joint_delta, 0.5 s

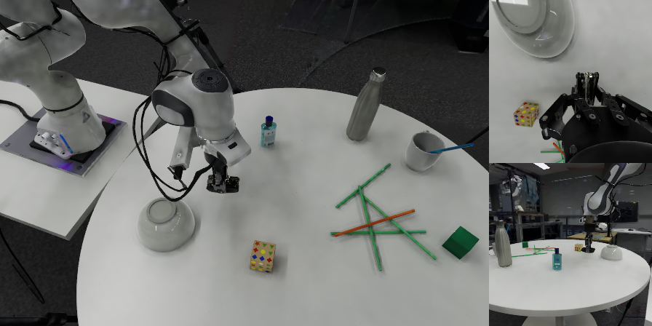R joints -17 16 11 -136 -2 153 -20, 511 -51 68, 1 1 -100, -27 96 1, 43. Camera 753 -544 800, -22 61 -76, 94 34 0

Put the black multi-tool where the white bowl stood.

R507598468614478480520460
